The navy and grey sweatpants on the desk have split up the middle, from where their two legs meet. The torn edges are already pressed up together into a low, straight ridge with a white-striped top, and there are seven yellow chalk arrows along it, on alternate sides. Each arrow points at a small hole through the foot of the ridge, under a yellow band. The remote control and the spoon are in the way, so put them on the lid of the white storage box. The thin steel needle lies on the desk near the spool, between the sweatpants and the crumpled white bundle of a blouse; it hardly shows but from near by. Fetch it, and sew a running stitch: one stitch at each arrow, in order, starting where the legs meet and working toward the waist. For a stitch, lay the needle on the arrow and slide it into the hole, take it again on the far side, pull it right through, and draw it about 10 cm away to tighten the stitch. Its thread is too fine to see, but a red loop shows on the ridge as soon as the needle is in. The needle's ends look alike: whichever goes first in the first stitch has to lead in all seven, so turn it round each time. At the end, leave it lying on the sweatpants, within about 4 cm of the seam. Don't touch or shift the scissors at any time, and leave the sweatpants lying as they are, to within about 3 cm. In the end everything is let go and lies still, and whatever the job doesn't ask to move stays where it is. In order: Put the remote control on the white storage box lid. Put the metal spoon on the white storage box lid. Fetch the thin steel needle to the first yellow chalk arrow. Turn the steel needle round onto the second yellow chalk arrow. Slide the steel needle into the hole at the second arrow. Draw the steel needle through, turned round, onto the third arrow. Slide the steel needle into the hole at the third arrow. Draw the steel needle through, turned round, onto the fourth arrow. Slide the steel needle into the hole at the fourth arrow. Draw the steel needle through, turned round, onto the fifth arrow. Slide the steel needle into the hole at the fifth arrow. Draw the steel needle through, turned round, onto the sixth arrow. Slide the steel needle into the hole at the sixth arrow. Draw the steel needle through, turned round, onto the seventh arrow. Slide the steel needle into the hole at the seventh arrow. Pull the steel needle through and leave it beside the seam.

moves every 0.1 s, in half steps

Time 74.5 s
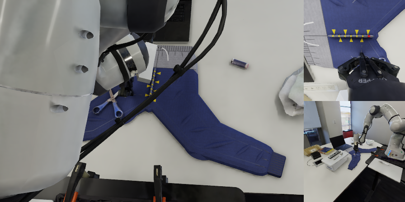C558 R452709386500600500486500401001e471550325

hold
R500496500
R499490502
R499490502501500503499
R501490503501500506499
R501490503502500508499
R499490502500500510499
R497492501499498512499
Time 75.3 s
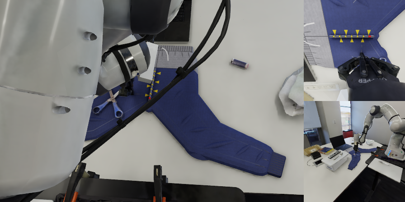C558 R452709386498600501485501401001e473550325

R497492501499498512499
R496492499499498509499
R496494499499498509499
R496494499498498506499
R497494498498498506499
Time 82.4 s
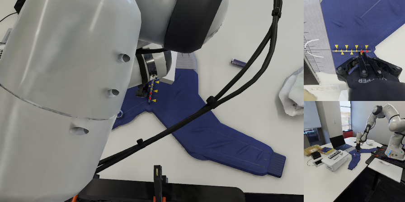C558 R465707384493600500486500401012e484550319

R497472501499500497500
R499460502499500494500
R504450498498500492500
R521452490498500489500
R536458483496502488500
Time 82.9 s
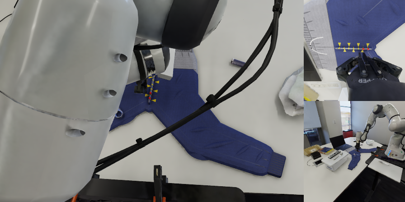C558 R465704386494600502487501401012e484548318

R552468477496502488500
R566478475496502488500
R562490477495502489500
R552498477496500492500
R534506482496500492500
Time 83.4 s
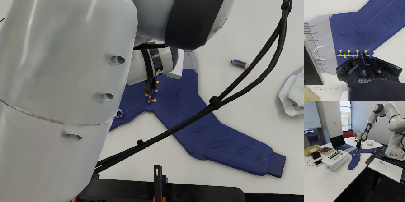C558 R473703384497600501486501401012e485546317

R521514487497498493500
R510520490496498495500
R505524493
R504524498
R507520505499498494500
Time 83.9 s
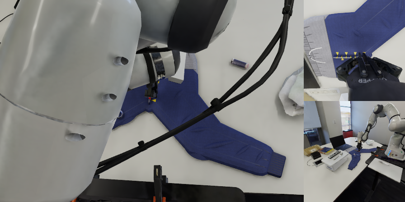C558 R473706381497600499486499401012e486547317

R509516508500498493500
R511512512502498494500
R511510512502500494500
R511508512502500494500
R509508511502500494500
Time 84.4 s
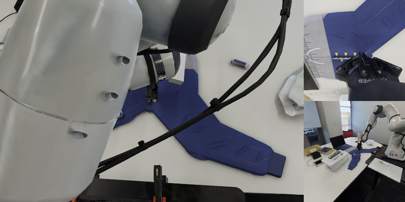C558 R473707381497600499486499401012e486549318

R509508511502500494500
R509506511502500494500
R509506511502500494500
R509506511502500494500
R508504510
R503504507
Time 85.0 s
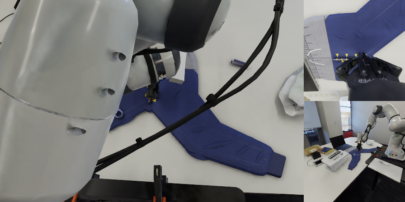C558 R474708382499600499487499401012e484549319

R502502504
hold
hold
hold
hold
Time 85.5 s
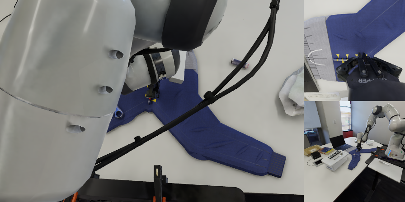C558 R474708383500600500486500401012e484550319

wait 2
R498502499
R498506499
R498508499
R498506499
R500504500
R500504500
R500504500
R502506501
R500504500500500500488
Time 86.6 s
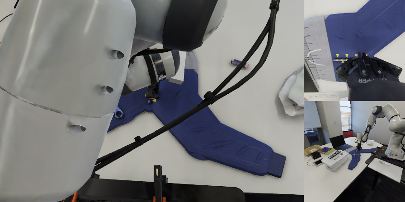C558 R474708382500600500486500401010e484550319

R500504500500500500488
R500504500500500500491
hold
R500496500
R501488498
R506488499
R509488497
R519488496
R528486495
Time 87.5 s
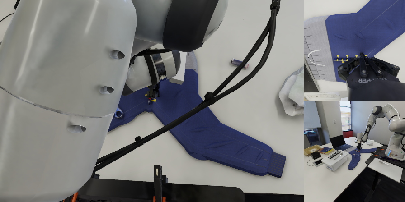C558 R475709383500600500486500401001e484550319

R538486494
R543484493
R552478492
R556472492
R559466492500502500499
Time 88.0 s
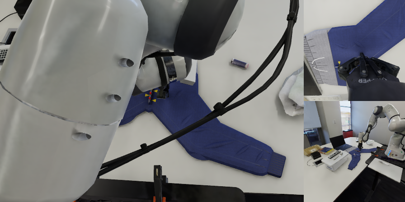C558 R484708382500600501484501401001e488550317

R558460493499508502499
R551458496499548502499
R548454497497588501499
R543454498496620502500
R543454498497636501500
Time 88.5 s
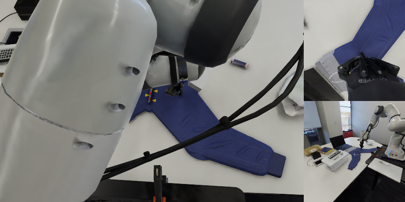C558 R495706381499600501443500418001e491549314

R540456498497642501500
R537458499498644499500
R519460501497644501500
R501464503497646501500
R472468505497646501500
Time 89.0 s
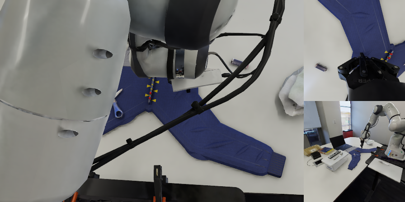C558 R501703382500600501400500496001e484546317

R449474507497646501500
R435476506497646501500
R429478505497646501500
R428478502497648501500
R431478499499648502500
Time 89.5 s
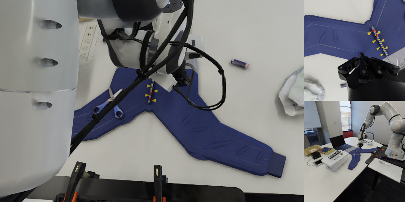C558 R490704387501600500437500578001e469546324

R433480495499648502500
R434484494499648502500
R444498490499614502500
R447512488498580503500
R462520484497546505500
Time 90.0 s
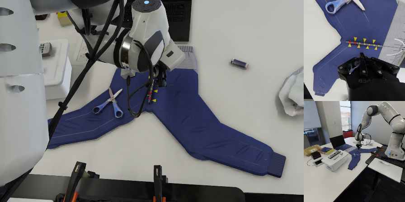C558 R480704389502600501505499600001e455547327

R479522485497526505500
R491516489498514503500
R492508494498508503500
R489502498499506504500
R488500499499506504500
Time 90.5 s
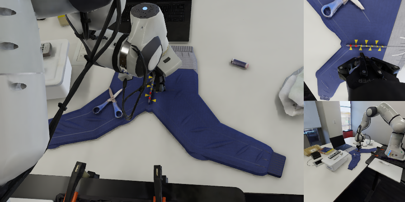C558 R479708388502600500511500599001e454549328

R487498498499506504500
R487496498499506504500
R488496497499504504500
R488494497499504504500
R486494495499504504500
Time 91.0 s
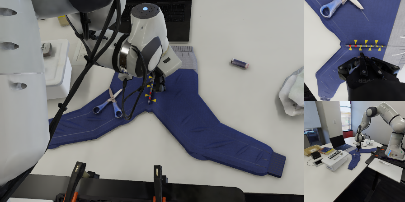C558 R479708388502600500513500599001e454549328

R488494497
R488494497
R492494494
R495494494
R497494493
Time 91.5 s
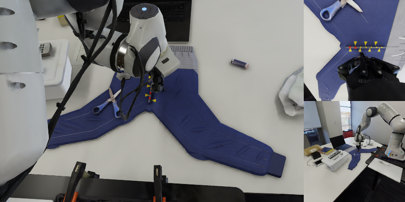C558 R478708388501600500514499599001e453549328

R497494493
R498494496
R499494497
R499494497
R499496497
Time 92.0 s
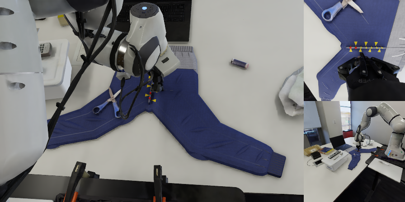C558 R478708388500600500513500599001e453549328

R501496496
R501498496
R501500496
hold
hold
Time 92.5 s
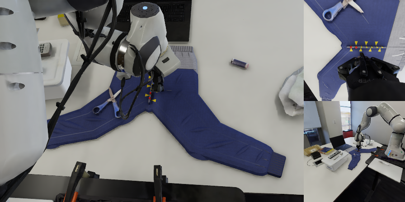C558 R478707387500600499514501599001e453549328

hold
hold
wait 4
R502500501500500500514
R502500501500502500512
R510500500500502500509
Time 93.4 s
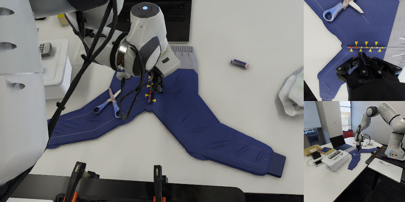C558 R478707387500600499514501599012e454548328

R516498499
R531498497
R542500495
R548500494
R548502494
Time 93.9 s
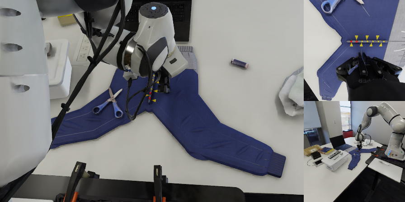C558 R484707386500600500515500599012e456548328

R534504499
R521504502
R508506506
R500508507
R499508509
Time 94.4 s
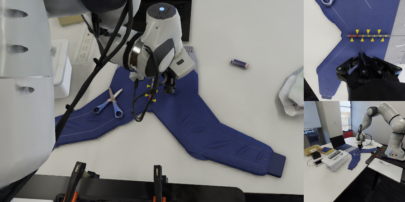C558 R487707385500600500515500599012e459548327

R499508509
R502508508
R502508508
R504508508
R504508508
R503508507
R504508505
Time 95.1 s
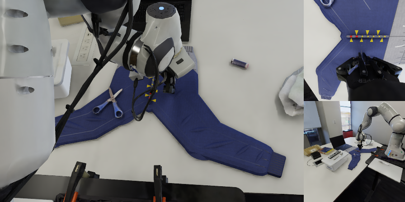C558 R487707386500600500515500599012e459549327

R502508504
R503508502
R503506499
R503502499
hold
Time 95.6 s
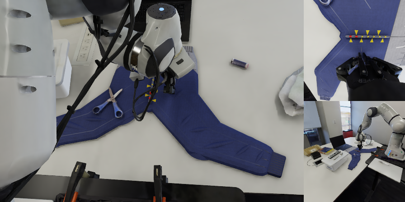C558 R487708386500600500514501599012e459550328

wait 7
R498502499
R498504499
R498504499
R498504499
R498504499
R498506499
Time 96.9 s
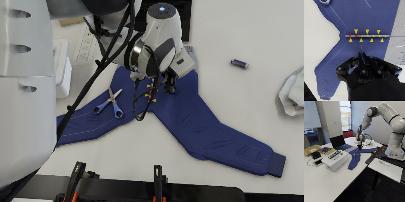C558 R488708386500600499514501599012e459550328

R498504499500500500488
R498504499500500500488
R500504500500500500491
R500502500
R500496500
R500490500
R498490499499500497500
R499490497499500494500
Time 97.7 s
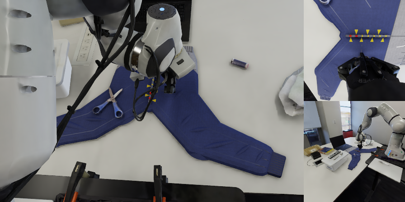C558 R487709386500600499515501599001e459550328

R499490497498500492500
R499492494500498490500
R499494494500498490500
R501496491500498490500
R504496491500500493499
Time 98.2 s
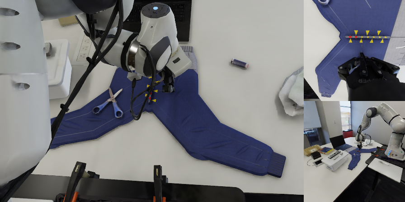C558 R487708386504600498514501599001e455550328

R506494492500500493499
R506496492
R506496492
R503496492
R502496494
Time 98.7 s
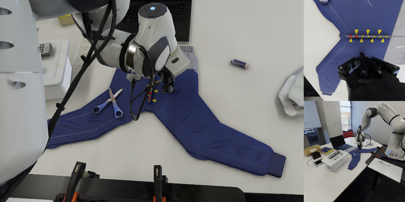C558 R487708386506600498514501599001e453550329

R501496496
R501498496
R502498494
R501498496
R501498496
